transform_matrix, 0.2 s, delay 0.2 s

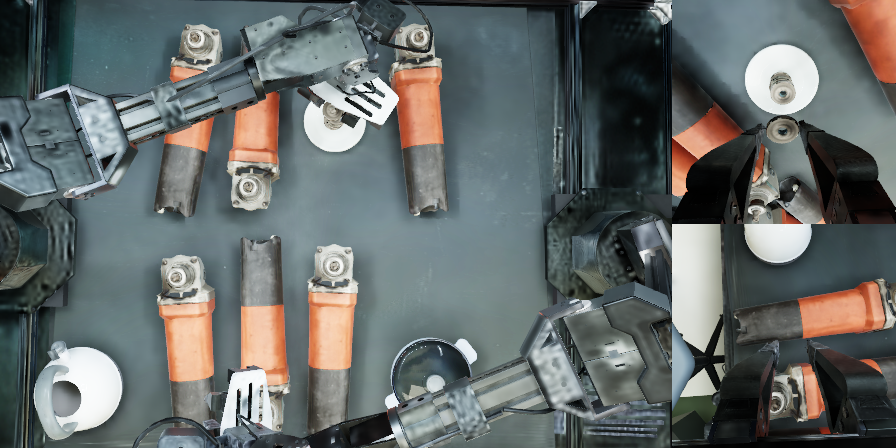R -215 131 145, 1 62 -78, 100 -3 0, 24. L 200 -25 104, -1 2 -100, -53 -85 -1, 30. Camera 1 -8 852, 5 -3 -100, 1 -100 3
right matrix: 0.024 1.000 0.014 -0.215 0.781 -0.027 0.624 0.131 0.624 -0.004 -0.782 0.145; gripper: 0.024
left matrix: 0.847 -0.532 -0.006 0.200 -0.532 -0.847 0.018 -0.025 -0.014 -0.012 -1.000 0.104; gripper: 0.030

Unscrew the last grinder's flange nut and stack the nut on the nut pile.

right matrix: 0.023 1.000 0.017 -0.215 0.785 -0.029 0.619 0.131 0.619 -0.001 -0.785 0.142
left matrix: 0.843 -0.538 -0.002 0.206 -0.538 -0.843 0.004 -0.030 -0.004 -0.002 -1.000 0.075; gripper: 0.000
